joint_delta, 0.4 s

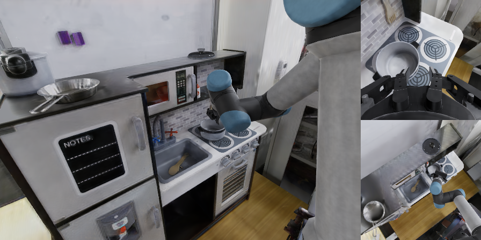R joints -204 -73 122 -168 -110 32, 553 -189 111, 28 -50 -82, -87 -49 1, 40. Camera 104 381 514, 71 -52 -48, -61 -79 -5

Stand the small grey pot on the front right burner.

R470601469419516473496
